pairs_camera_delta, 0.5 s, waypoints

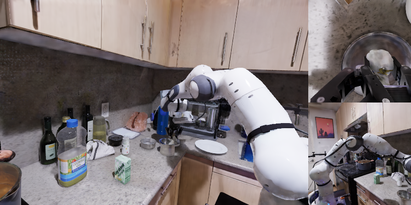R 141 267 1086, -5 99 14, -93 0 -37, 38. Camera 470, 7 -99 -16

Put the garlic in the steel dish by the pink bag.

position x=-6 y=+21 z=+9 rotation rx=+1.0 ry=-0.2 rz=+1.1 grip=-38
